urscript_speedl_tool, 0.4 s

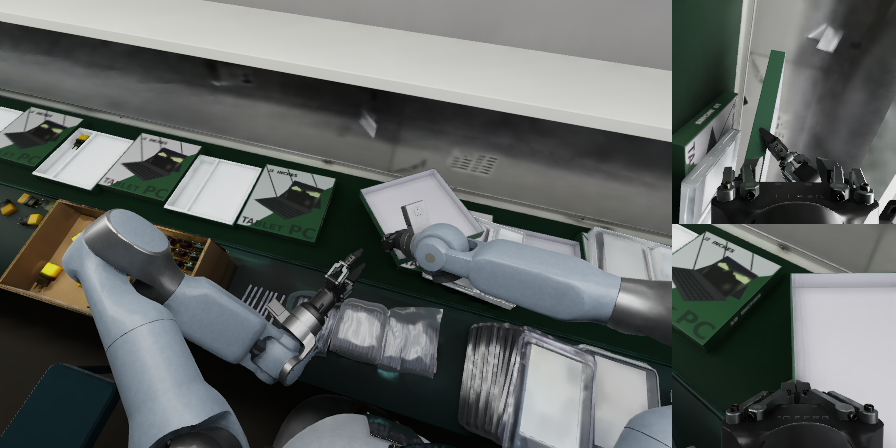R 135 762 421, -20 82 53, 94 1 34, 2. L 63 714 332, 64 6 77, -14 -97 19, 60. Camera 932, 0 85 52, 100 0 0

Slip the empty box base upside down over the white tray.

speedl(in_tool([0.064, -0.004, -0.001, -0.27, -0.04, 0.29]), a=5) # right
rq_move(255) # right
speedl(in_tool([-0.027, -0.019, 0.045, 0.00, -0.07, 0.21]), a=5) # left
rq_move(107) # left
